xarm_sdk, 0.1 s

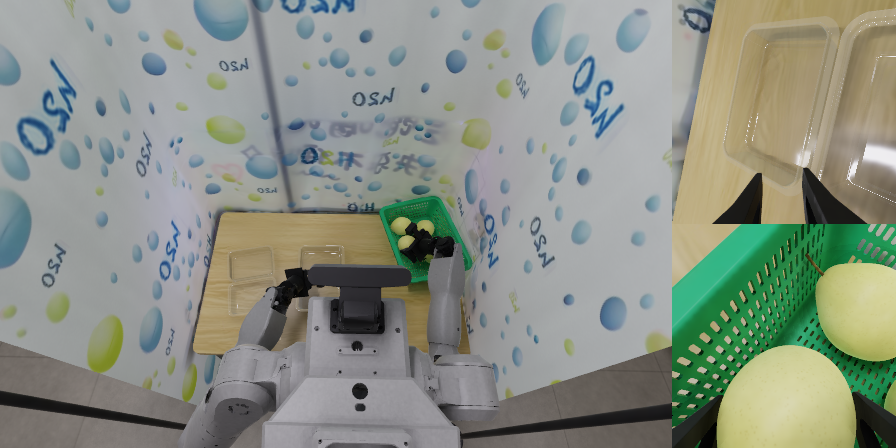R 586 -225 71, 46 50 -73, 78 -63 6, 77. L 425 158 118, 66 -32 -68, -75 -25 -62, 24. Camera -115 30 1343, 53 2 -85, 3 -100 -1
right.set_servo_cartesian([585.8, -225.4, 71.0, 175.1, -42.6, 54.5])
right.set_gripper_position(725)
left.set_servo_cartesian([425.2, 158.2, 118.4, -137.7, -23.8, -92.0])
left.set_gripper_position(225)

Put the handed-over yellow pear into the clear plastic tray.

right.set_servo_cartesian([595.1, -222.7, 113.7, 173.2, -45.0, 57.2])
right.set_gripper_position(674)
left.set_servo_cartesian([425.3, 156.3, 125.7, -134.6, -24.4, -96.0])
left.set_gripper_position(259)
